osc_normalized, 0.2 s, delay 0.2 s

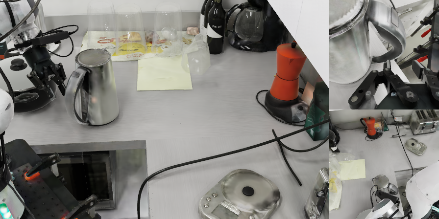R 331 272 146, 5 -69 -73, -92 -32 23, 50. Camera -119 -788 911, 51 62 -60, 77 -64 0

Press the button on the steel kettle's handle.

[0.028, -0.036, 0.202, 0.121, -0.143, 0.127, 0.99]
